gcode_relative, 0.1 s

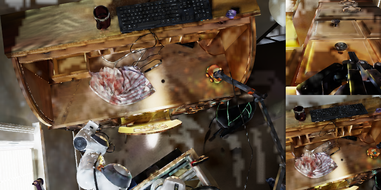R 560 181 -49, 29 -10 -95, 37 93 1, 1. Camera 291 -42 1385, 19 -12 -98, -54 -84 0

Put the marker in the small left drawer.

G91 G1 X-0.1 Y-9.9 Z24.0 A0.5 B1.4 C-0.9 S0.2
